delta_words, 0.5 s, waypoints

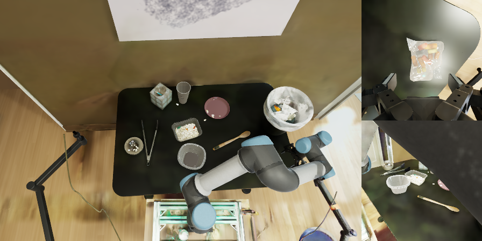R 690 1377 423, -32 94 -14, 42 1 -91, 85. Camera 1496, 2 89 45, 100 -2 0

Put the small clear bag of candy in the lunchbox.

R right 10 down 8 near 2 cw 1 open 1
